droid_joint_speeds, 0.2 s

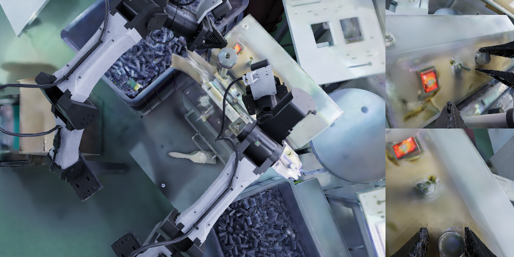R joints 12 139 145 -43 -31 -50, 599 34 318, 55 65 -52, 83 -38 40, 33. L joints 10 130 139 -58 47 4, 558 159 352, 56 -65 -51, -41 -76 51, 0. Camera 316 -47 953, 9 13 -99, 81 -59 0

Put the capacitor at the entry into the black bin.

[-0.03, -0.08, 0.02, 0.01, -0.08, 0.00, 0.61, 0.00, -0.47, -0.81, 0.24, -0.25, -0.02, 0.69]
